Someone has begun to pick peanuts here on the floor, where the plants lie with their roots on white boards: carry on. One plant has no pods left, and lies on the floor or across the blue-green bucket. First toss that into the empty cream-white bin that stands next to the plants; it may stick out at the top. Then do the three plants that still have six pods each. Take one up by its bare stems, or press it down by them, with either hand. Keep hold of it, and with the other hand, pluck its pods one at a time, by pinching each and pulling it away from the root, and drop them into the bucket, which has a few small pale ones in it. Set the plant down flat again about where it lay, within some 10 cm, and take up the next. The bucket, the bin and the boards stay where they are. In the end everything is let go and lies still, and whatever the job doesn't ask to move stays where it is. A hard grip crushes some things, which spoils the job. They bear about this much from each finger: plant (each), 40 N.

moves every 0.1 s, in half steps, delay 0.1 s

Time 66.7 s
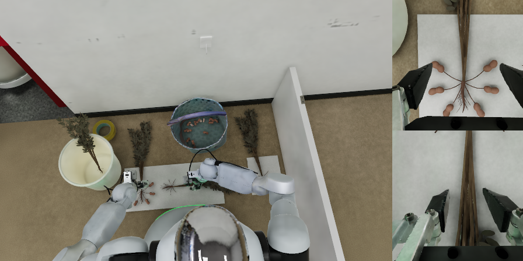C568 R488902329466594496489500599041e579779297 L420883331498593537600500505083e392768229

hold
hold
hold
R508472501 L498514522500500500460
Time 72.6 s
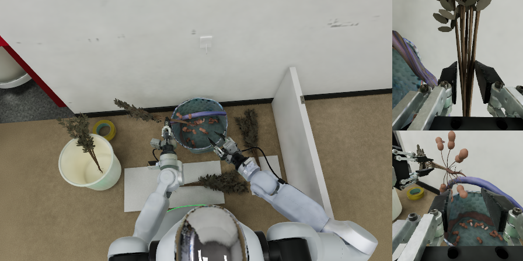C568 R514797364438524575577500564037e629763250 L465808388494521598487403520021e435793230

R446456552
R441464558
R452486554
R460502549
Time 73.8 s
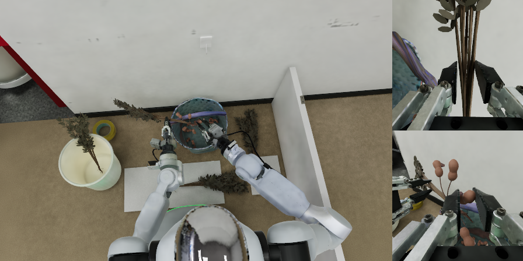C568 R500791378438524575577500564016e617773262 L465808388494521598487403520022e435793231

R524484496
R524480496 L494500500
R533478513 L496500500
R544472532
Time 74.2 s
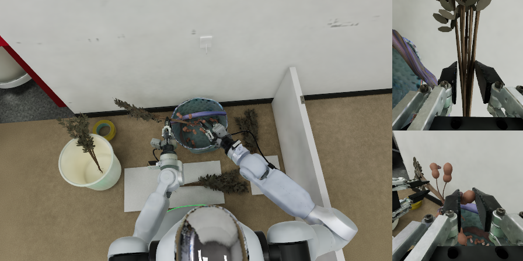C568 R504788377438524575577500564015e620771261 L465808388494521598487403520022e435793231

R534482531500500498515
R515498515502502498515
R502504500500500500512e494508494
hold
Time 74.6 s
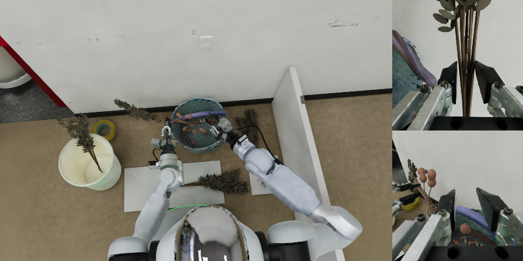C568 R509786381438525574577500564028e622768261 L465808388494521598487403520022e435793231

hold
hold
hold
hold
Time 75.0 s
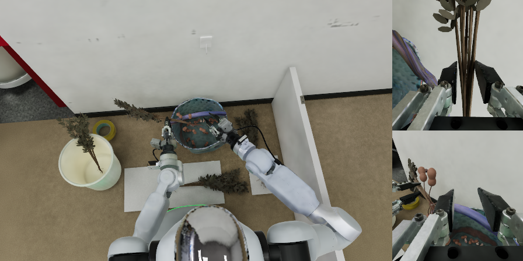C568 R509786381438525574577500564029e621769261 L465808388494521598487403520022e435793231

R470498494500500500507
R441494485502500500507
R415492485502500502505
R408494495
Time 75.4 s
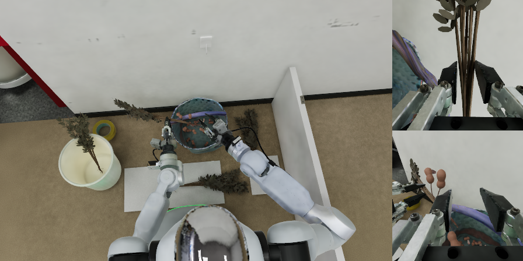C568 R502786380439525575577499563034e617773262 L465808388494521598487403520022e435793231

R429500514
R453506530
R480506525500500500464
R491502507500500500464
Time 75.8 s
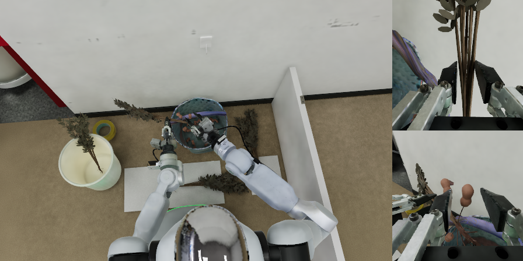C568 R490787382438524575577500563030e608779268 L465808388494521598487403520022e435793231

R498500502500500500476
R498498500500500500487
R500498500500500500487
R500500500500500500487
R500488502
R500478504
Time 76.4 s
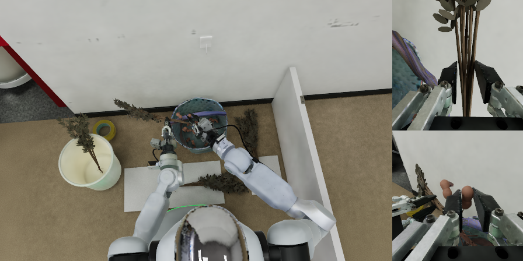C568 R490787383439524575577500563013e607779269 L465808388494521598487403520022e435793230

R500468506
R502462506
R537462513 L500504500
R573474518
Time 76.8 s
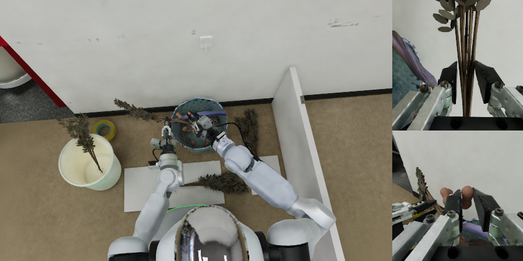C568 R491781384438524574577501564013e609778270 L465807388494521598487403520022e435793230

R581484520
R563488513
R532498505500500500517
R512506503500500500517
